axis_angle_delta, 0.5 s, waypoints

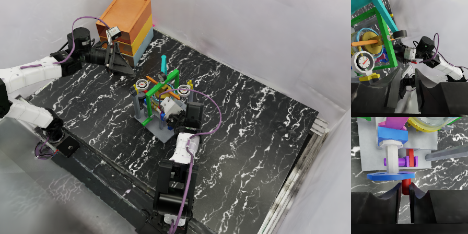R 321 -97 108, 37 65 -66, 92 -15 37, 15. L 294 111 298, 54 -84 -11, -27 -29 92, 26. Camera -167 -423 1105, 42 31 -85, 60 -80 1

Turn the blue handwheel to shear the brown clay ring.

right position: -3.9 0.5 -0.2; rotation: 0.13 0.99 -0.03 5.4; gripper: 0.8
left position: 0.0 0.0 0.0; rotation: -0.50 0.15 -0.85 0.1; gripper: 2.6
